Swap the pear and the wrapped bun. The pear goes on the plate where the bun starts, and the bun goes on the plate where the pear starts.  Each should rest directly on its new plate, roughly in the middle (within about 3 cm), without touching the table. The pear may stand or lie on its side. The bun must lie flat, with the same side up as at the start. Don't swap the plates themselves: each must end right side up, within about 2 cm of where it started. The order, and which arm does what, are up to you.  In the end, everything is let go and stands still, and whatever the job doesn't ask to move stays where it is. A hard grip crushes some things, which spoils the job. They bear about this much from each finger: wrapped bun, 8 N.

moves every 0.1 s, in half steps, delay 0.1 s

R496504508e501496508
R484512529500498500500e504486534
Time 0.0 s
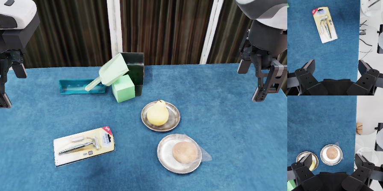C546 R561592346501600498504498400085e564506230 L434593341499600497500497400085e438508224

R464530560500496500500e505470574
R440554592500492500500e506456623
R412582621498492500500e499450672
R389612639496490500500e488452716
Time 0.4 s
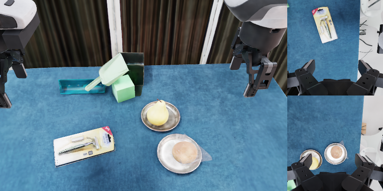C546 R555596355501600501508501400085e565504240 L434593341499600497500497400085e438508224

R369642644494490500500e471466745
R357664639494490500500e452488757
R352680625494492500500e436512752
R355684603494494502500e425534732
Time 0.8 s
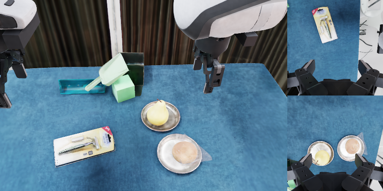C546 R536616373501600502515502401085e561500268 L434593341499600497500497400085e438508224

R369674580494494502500e425550700
R392648559e432552660
R425606541e449544611
R458562529e468530564
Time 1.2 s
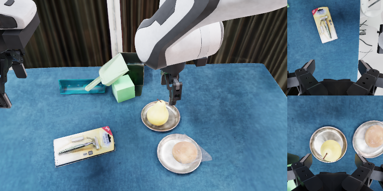C546 R518640382501600499520499402085e552505292 L434593341499600497500497400085e438508224

R483526523
R493506516
R495500510
R496502504
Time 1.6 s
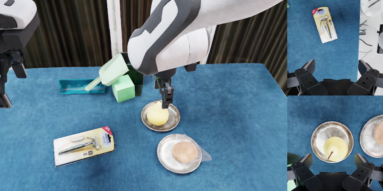C546 R517641384501600500519500402085e550507297 L434593341499600497500497400085e438508224

R494504500
R496504500
R496504500
R498504500
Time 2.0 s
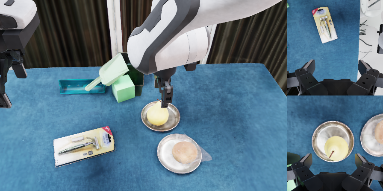C546 R517641384500600500518500402085e550507297 L434593341499600497500497400085e438508224

R500504502
R500504502
hold
hold
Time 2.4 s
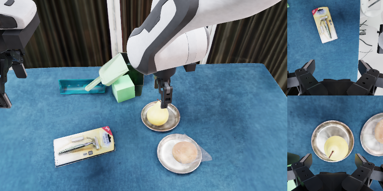C546 R517642384500600499518499402085e550507298 L434593341499600497500497400085e438508224

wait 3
R495510490
R491522479
R491530481
R495536482
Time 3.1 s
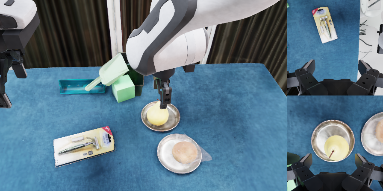C546 R516644384500600499518499402085e549508299 L434593341499600497500497400085e438508224

R499538486
R503536488
R503538490
R503540490
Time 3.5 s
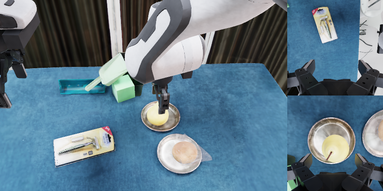C546 R515649383500600499518499402085e547510302 L434593341499600497500497400085e438508224

R503544490
R503544490
R503540490
R503534490
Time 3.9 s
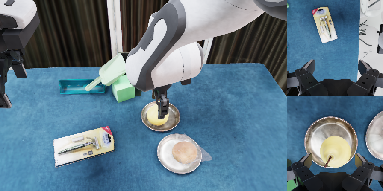C546 R516655383500600499518499402085e546512305 L434593341499600497500497400085e438508224

R501528492
R500522494
R500520494
R500520494
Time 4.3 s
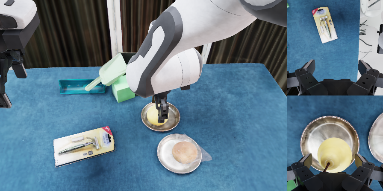C546 R516659382500600499518499402085e545514307 L434593341499600497500497400085e438508224

R500518494
R500512496
R500506496
R498502496
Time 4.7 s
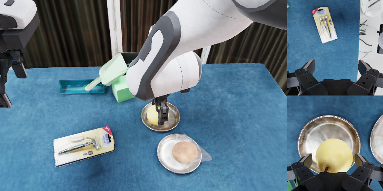C546 R516661382500600499518499402085e545515309 L434593341499600497500497400085e438508224

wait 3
R500500496
R500500496
R500500496
R500500496
R500500496
hold
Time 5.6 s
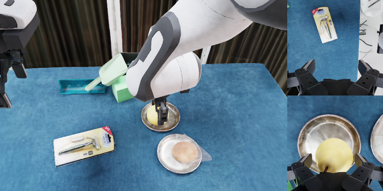C546 R515661382500600499518499402085e545515309 L434593341499600497500497400085e438508224

hold
hold
hold
hold
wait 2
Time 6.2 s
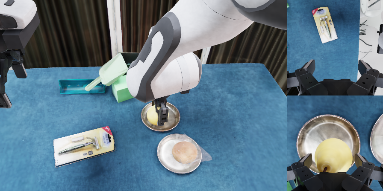C546 R516661382500600499518499402085e545515309 L434593341499600497500497400085e438508224

hold
R500496500502498500460
R500496500502498500460
R502494498502498500460
R502492498500498500460
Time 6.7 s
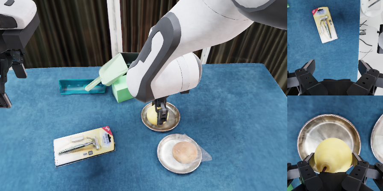C546 R515661382500600500518500402067e545515309 L434593341499600497500497400085e438508224

R510468497500496500460
R516440497500494500460
R545434493500490500460
R571436486498486498490
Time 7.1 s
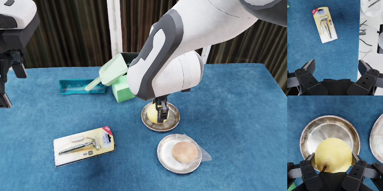C546 R516657383499600501518501402066e547513306 L434593341499600497500497400085e438508224

R569452482496486498490
R584472477496484498490
R590486478496482498490
R571494480496484498490
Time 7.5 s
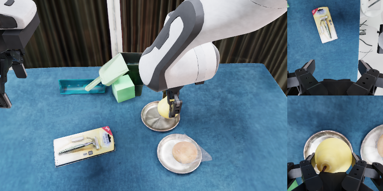C546 R529651381500600501523501403066e552509301 L434593341499600497500497400085e438508224

R579496483498486498490
R583494485498484500490
R567494488500486500490
R575494489500484500490
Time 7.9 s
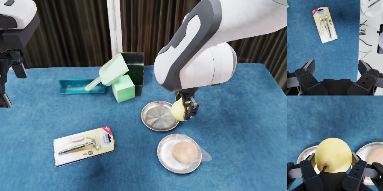C546 R538652379500600499527499404066e555507299 L434593341499600497500497400085e438508224

R581494489500484500490
R565494490500486500490
R567502490502486500490
R563508492502486502490
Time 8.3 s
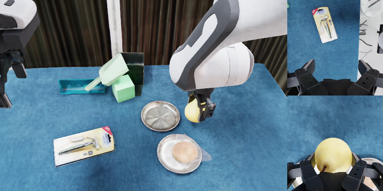C546 R550652378501600499532499405066e558507298 L434593341499600497500497400085e438508224

R559512492502486502490
R545510493500488502490
R528518498500490500490
R516524501500492500490
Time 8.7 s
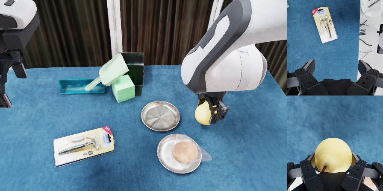C546 R556653376500600500535500407066e559507298 L434593341499600497500497400085e438508224

R508530502500494500490
R508534504500494502490
R510534505500494502490
R510532507500494502490
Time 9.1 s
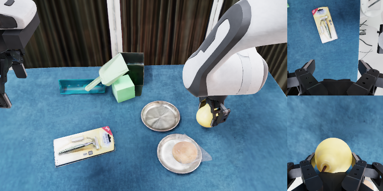C546 R557656376500600500536500407066e560507300 L434593341499600497500497400085e438508224

R510530507500494500490
R508528506500494500490
R506524506500494500490
R505518508
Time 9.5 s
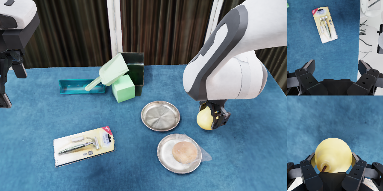C546 R557659375500600500537500407066e560509302 L434593341499600497500497400085e438508224

R505514508
R505510508
R505508508
R505508508
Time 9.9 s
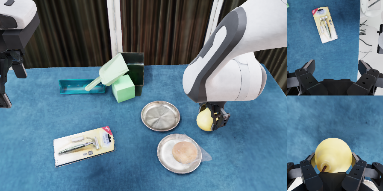C546 R558660375500600500537500407066e559509303 L434593341499600497500497400085e438508224

R505508508
R503508508
R501504508
R499502508
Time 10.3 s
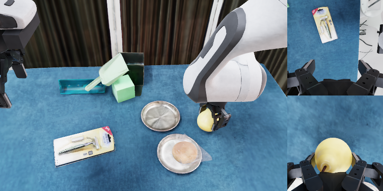C546 R558661376500600500539500408066e559510304 L434593341499600497500497400085e438508224

R498500506
hold
hold
hold
